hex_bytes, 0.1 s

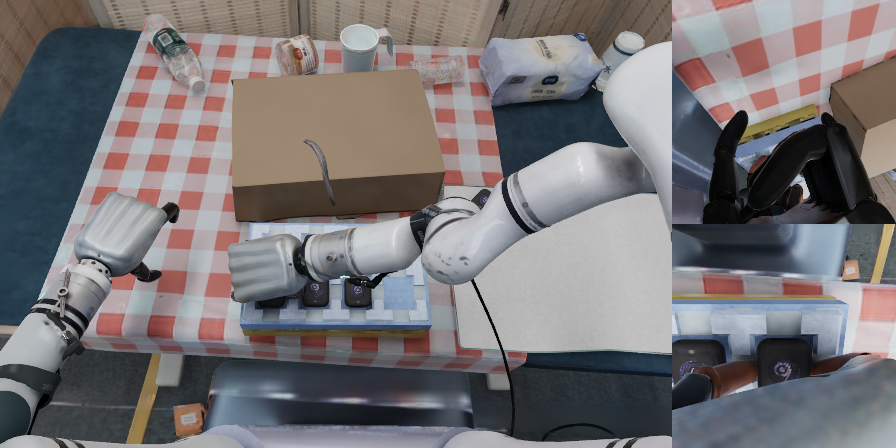R -82 650 259, 0 100 0, -100 0 0, 39, tips -5 90 127, -14 123 156, -17 76 90, -33 82 79, -47 83 64. L -244 616 314, 45 88 16, 20 -27 94, 74, tips 30 82 134, 44 144 144, 33 86 79, 49 84 69, 60 88 52. Camera 723, 2 87 50, 100 -2 0

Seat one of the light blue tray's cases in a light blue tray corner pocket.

8047FF7FD800800800CD88008008008008008008008008008008008008008008008008008008008008003F7800800800800800800800800800800800800800800800
